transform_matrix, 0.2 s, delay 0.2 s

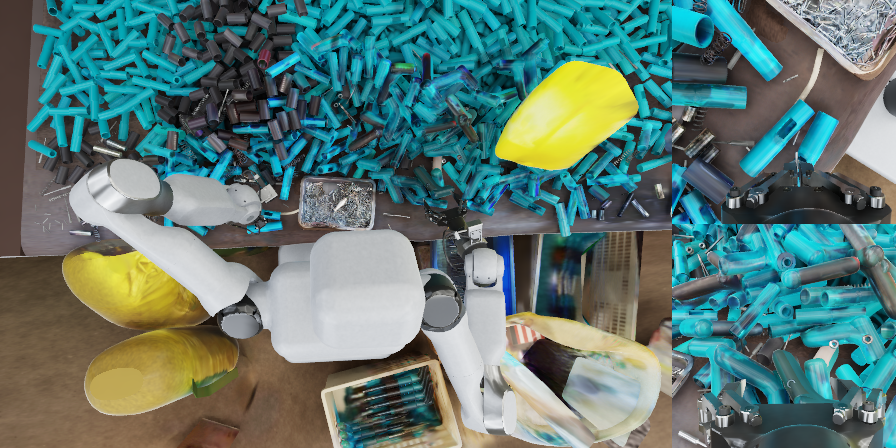R 289 -328 136, 77 21 -61, 26 -97 -2, 88. L 247 238 82, 0 0 -100, -84 -54 0, 2. Camera 59 11 1407, 12 -1 -99, -5 -100 1
right matrix: 0.588 0.258 0.767 0.289 0.143 -0.966 0.215 -0.328 0.796 -0.017 -0.605 0.136; gripper: 0.088
left matrix: 0.545 -0.839 -0.002 0.247 -0.839 -0.545 0.002 0.238 -0.003 0.000 -1.000 0.082; gripper: 0.002

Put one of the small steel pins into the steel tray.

left matrix: 0.456 -0.890 0.000 0.276 -0.890 -0.456 -0.001 0.126 0.001 0.000 -1.000 0.080; gripper: 0.000
